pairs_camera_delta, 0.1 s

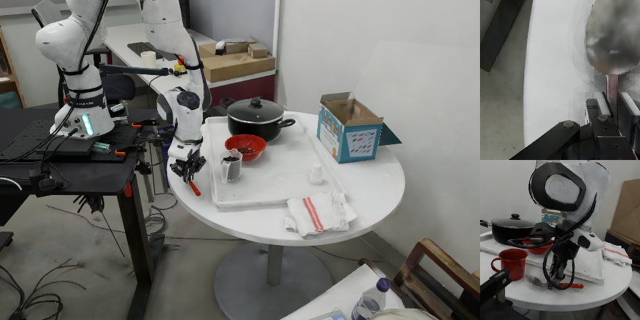R -186 68 1316, -11 73 68, 89 -23 39, 12. Camera 767, 1 -85 -53

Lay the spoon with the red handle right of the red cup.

position x=-1 y=-2 z=+0 rotation rx=-0.1 ry=-0.1 rz=+0.1 grip=-12
